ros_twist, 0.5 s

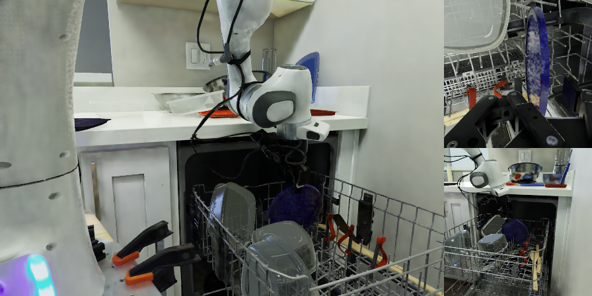R 641 170 -178, 27 15 -95, 36 90 24, 50. Camera 2 -328 93, 59 78 -20, 80 -60 0

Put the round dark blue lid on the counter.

twist: {linear: {x: 0.011, y: 0.008, z: -0.021}, angular: {x: -0.03, y: 0.01, z: 0.02}}
gripper: {position: 0.050}
